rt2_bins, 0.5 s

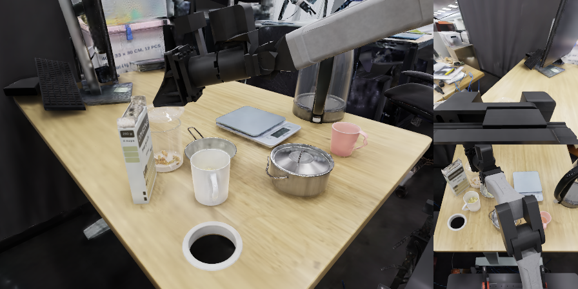R 609 262 149, 81 54 -23, 56 -83 0, 23. Camera 131 534 348, 65 -58 -49, -67 -74 -2

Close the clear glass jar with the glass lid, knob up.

0 128 130 118 128 128 128 255
